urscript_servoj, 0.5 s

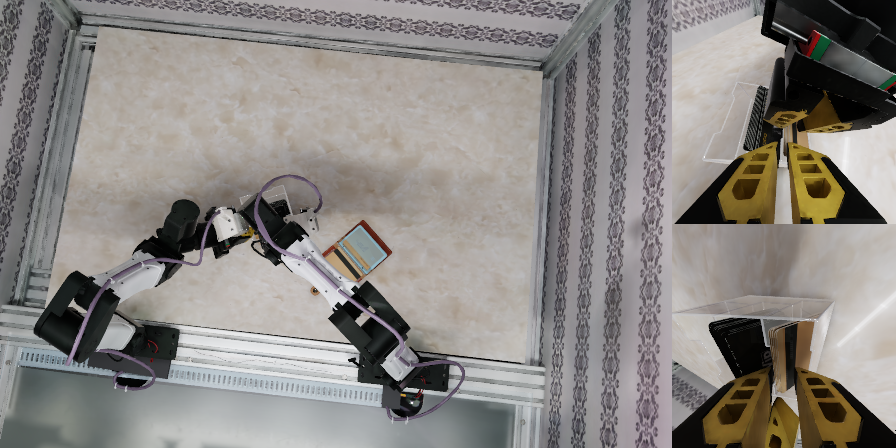R joints 49 110 74 -31 1 116, 280 31 55, 27 28 -92, -87 -35 -36, 20. L joints -23 89 26 26 34 22, 276 72 66, 36 -78 -51, -91 -42 0, 7. Camera 55 -150 1451, 18 2 -98, 11 -99 0
servoj([0.8608, 1.9164, 1.2990, -0.5497, 0.0192, 2.0226]) # right
rq_move(199) # right
servoj([-0.4008, 1.5523, 0.4547, 0.4522, 0.5898, 0.3888]) # left
rq_move(236) # left

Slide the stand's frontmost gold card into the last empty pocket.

rq_move(200) # right
servoj([-0.4018, 1.5776, 0.4393, 0.4492, 0.5913, 0.3834]) # left
